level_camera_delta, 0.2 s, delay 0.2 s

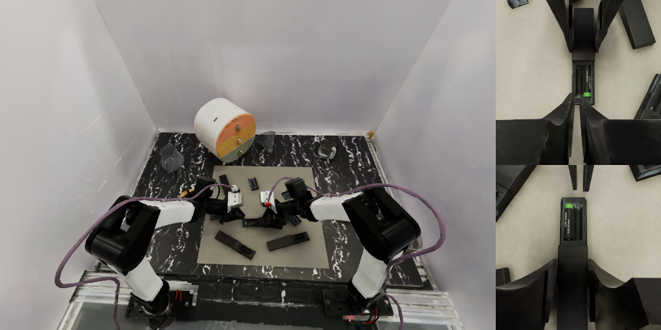R 41 791 353, -86 51 -1, -1 0 100, 34. L -43 762 359, 90 43 3, 3 1 -100, 4. Camera 817, -2 78 62, 100 3 0

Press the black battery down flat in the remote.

R500500500500500500484 L496499493500501499499
